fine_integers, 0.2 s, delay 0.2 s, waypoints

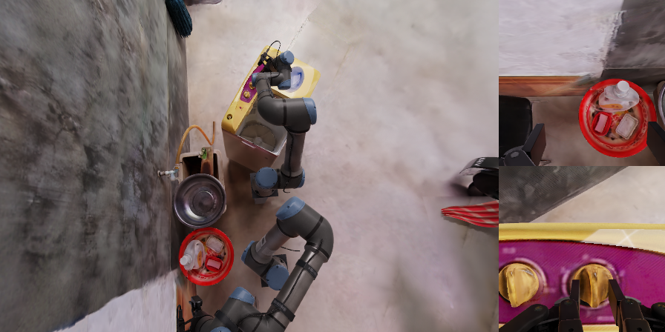R -44 -954 898, 45 -29 -85, -54 -84 0, 28. L 375 308 1202, 48 -1 -88, 0 -100 1, 88. Camera 116 -1 2259, -2 -25 -97, -100 10 0
-4357,-95416,89850,27600,-8108,7962,2795,37549,30793,120217,30331,4,7773,8759

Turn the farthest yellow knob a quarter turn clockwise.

-4379,-95390,89646,27640,-8249,7900,979,37548,30792,120217,30330,4,7773,8760
